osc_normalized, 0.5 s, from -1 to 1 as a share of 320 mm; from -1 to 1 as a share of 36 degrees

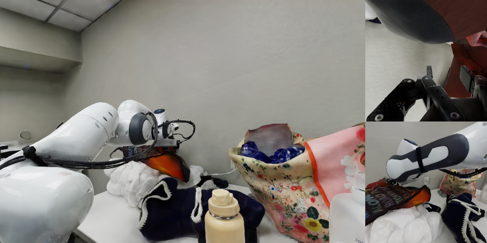R 851 387 214, 55 25 -80, -44 90 -2, 47. Camera -74 -425 437, 79 61 -2, 61 -79 -6

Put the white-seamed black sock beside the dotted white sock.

[-0.063, -0.080, 0.227, 0.009, -0.021, 0.009, -0.05]
